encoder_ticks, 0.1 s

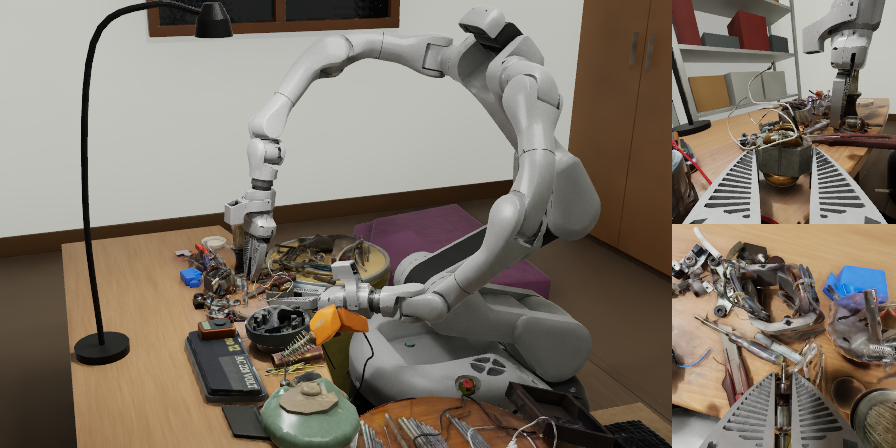R joints 51 -17 -148 -67 146 -38 -11, 587 -171 26, 16 5 -99, 28 -96 0, 18. L joints 26 41 82 -70 -39 -40 9, 556 18 36, 76 -63 -13, -65 -75 -12, 70. Camera 1014 1693 864, -32 -88 -34, -94 34 0
2634,1855,360,1288,3705,1617,1923,18,2343,2519,2979,1257,1609,1595,2155,70

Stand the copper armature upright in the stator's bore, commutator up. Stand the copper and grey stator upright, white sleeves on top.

2634,1855,360,1288,3705,1617,1923,8,2382,2428,2961,1387,1583,1492,2137,59
